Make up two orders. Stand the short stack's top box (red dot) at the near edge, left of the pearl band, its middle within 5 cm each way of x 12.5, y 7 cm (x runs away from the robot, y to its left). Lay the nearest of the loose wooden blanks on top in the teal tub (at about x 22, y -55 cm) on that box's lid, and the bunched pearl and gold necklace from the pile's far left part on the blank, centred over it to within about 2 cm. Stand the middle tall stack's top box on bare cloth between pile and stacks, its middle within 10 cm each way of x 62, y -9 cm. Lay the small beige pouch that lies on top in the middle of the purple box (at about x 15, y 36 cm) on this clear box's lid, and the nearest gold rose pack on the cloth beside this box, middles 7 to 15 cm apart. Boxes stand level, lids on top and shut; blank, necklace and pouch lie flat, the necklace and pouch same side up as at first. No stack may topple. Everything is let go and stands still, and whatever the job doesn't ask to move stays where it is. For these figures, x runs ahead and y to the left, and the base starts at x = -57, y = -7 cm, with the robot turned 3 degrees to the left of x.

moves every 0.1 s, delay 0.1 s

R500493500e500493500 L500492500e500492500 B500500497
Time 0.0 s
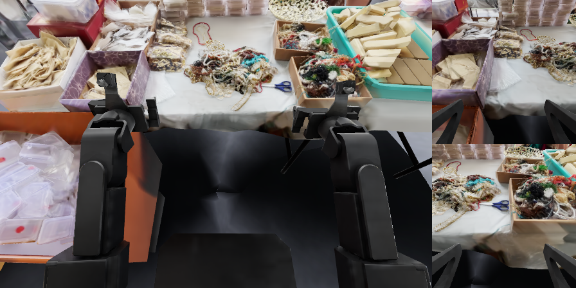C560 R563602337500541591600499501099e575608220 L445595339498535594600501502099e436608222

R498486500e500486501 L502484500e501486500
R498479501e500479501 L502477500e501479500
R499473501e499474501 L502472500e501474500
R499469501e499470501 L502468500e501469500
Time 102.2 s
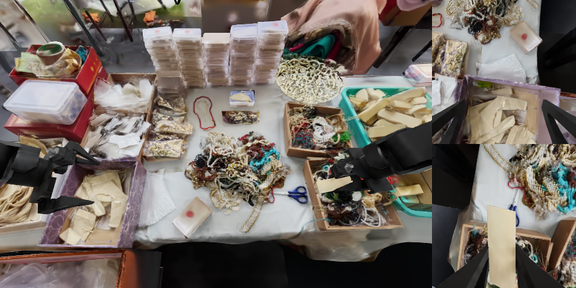C560 R563620290467594496480497598029e636540259 L427608286556582509515500401093e367514242

R428508477498492503490
R429511474497490502490
R429511476497489502490
R429511476497489501490
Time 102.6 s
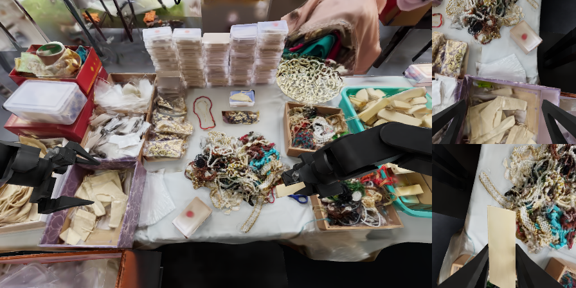C560 R541624287468595494472497596029e625553270 L427608286556582509515500401093e367514242

R432512477498489499490e448547527
R433514478498489499490e444545524
R433516479498490499490
R436515482499490498490
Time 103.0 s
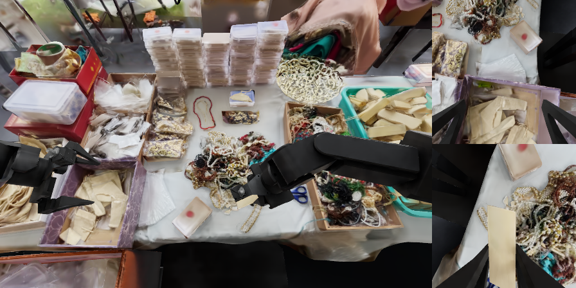C560 R516628282473596491459497591029e605568282 L427608286556582509515500401093e367514242

R437514482499490497490
R440514485499490497490
R442514485499491498490
R454518489500493497490
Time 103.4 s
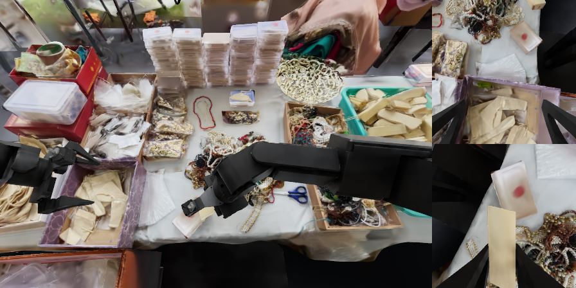C560 R492633277477597487449499586029e581576289 L427608286556582509515500401093e367514242

R462522491500495498490
R475528493500497498490
R483530492
R491527489
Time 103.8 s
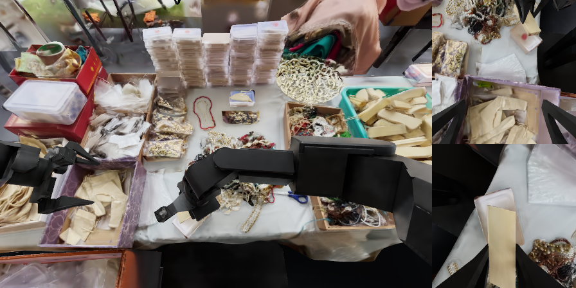C560 R481641279479597489445498584029e567579291 L427608286556582509515500401093e367514242

R494524486
R495518487
R495515488
R495509487
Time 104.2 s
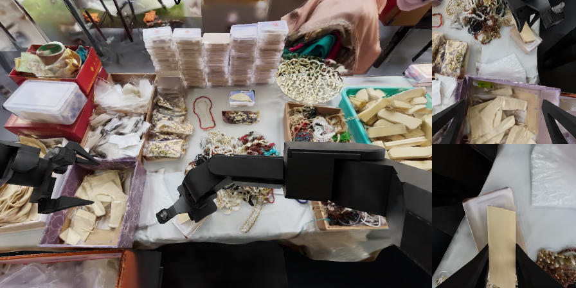C560 R481648278480597489446499584029e564581290 L427608286556582509515500401093e367514242

R495505487
R495502486
R494502486
R494502486
R495502486
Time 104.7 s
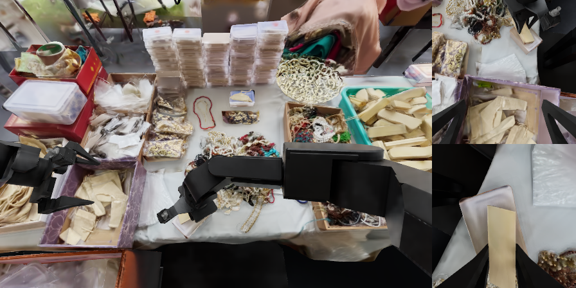C560 R480650277480597488445499584029e564582289 L427608286556582509515500401093e367514242

R496501489
R498500496
R499499497
R499499497
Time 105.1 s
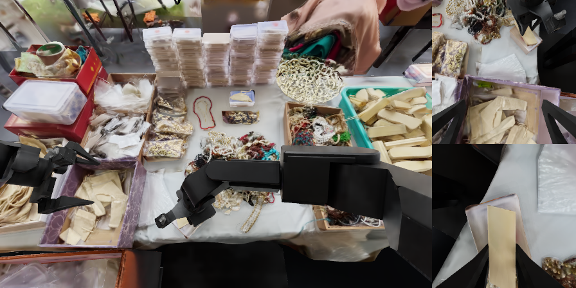C560 R479650275480597487445500583029e563582288 L427608286556582509515500401093e367514242

R499499498
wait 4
R501500499500500500522
R501500499500500500522
R501500500500500500519
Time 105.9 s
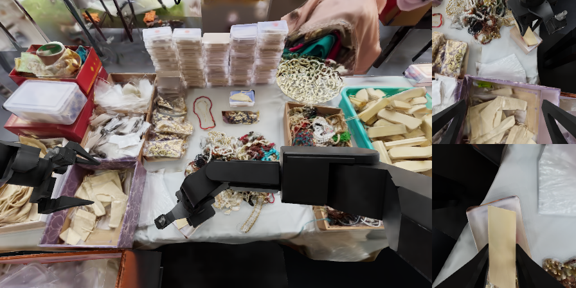C560 R479650275480597487444500583046e563582288 L427608286556582509515500401093e367514242

R500499502
R501498503
R500498503
R500498503
R500483503
R500468503
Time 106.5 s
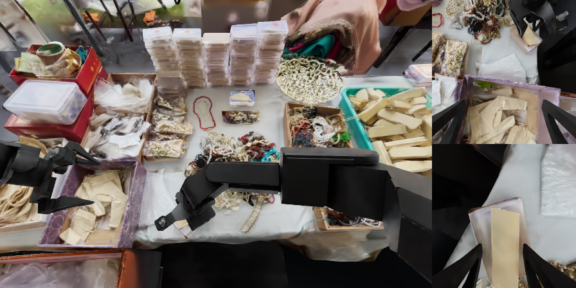C560 R480650274482598487444501583049e563582288 L427608286556582509515500401093e367514242

R500458510500507502536
R505457524502515502536
R513473532502522502522
R515487533501525502500
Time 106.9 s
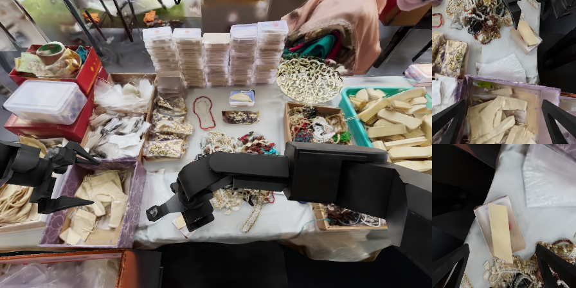C560 R481635282477597493466499594084e569581288 L427608286556582509515500401093e367514242

R516495532500526500500e522499495
R515498526498526500500e518500494
R515498525498525501500
R515498527499526501500
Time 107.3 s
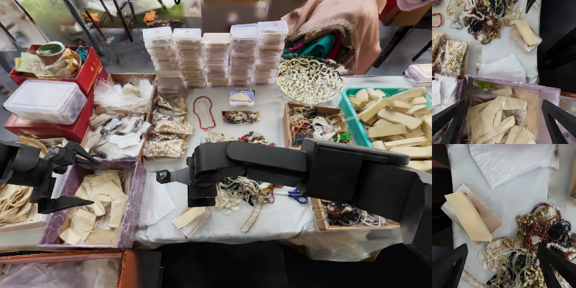C560 R484633294475597501499499600084e575582286 L427608286556582509515500401093e367514242

R516500527499526500500
R515499527499526501500
R515499529500526500500e507500496
R517501529499526500500e505499499
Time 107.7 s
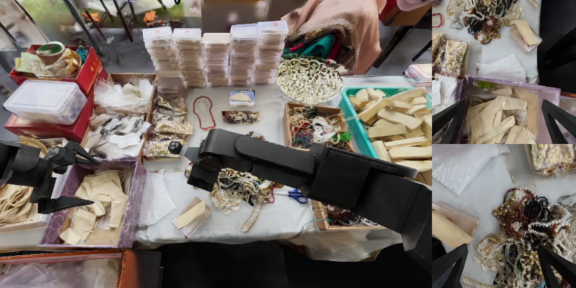C560 R489632306476597510538500593084e577584283 L427608286556582509515500401093e367514242

R518500531500526499500
R519501534500527499500
R515502531499526500500
R513504527498526500500
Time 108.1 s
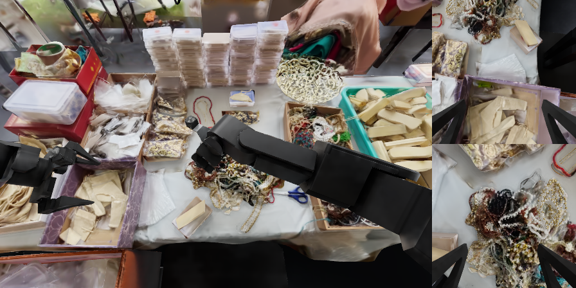C560 R496632319482596519570499572084e577585282 L427608286556582509515500401093e367514242

R509504527499524501500e489498505
R509505529499523501500e489495508
R514511532499515499500
R511513537500510499500
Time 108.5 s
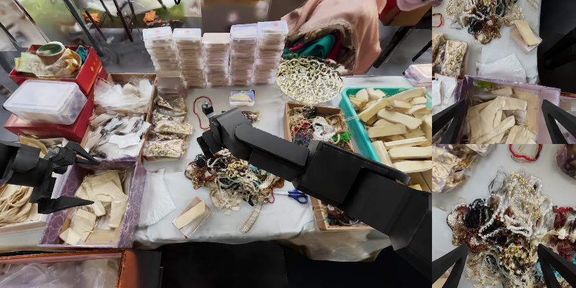C560 R500635329487597523588500548084e574586282 L427608286556582509515500401093e367514242

R512514532499507499500
R510513526499503499500
R507506516
R504499509
